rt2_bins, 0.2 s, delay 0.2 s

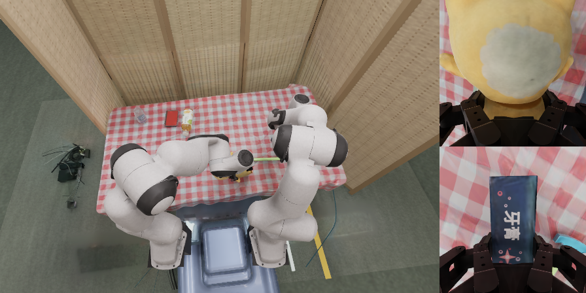R 524 -402 81, 0 0 -100, -88 -47 0, 46. L 309 -59 109, 25 20 -95, -91 -28 -30, 71. Camera -167 -38 1245, 48 1 -88, -1 -100 -2

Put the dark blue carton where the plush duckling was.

0 128 128 128 128 128 128 237 128 128 128 128 128 128 162
